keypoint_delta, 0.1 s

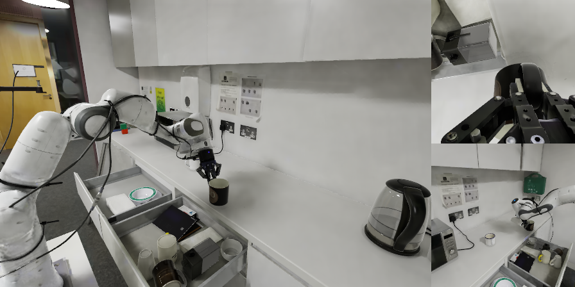R -3 485 881, 25 86 -44, 87 0 49, 18. Camera 580, 1 31 95, 100 -2 0

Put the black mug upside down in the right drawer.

R502499504513500508482500490
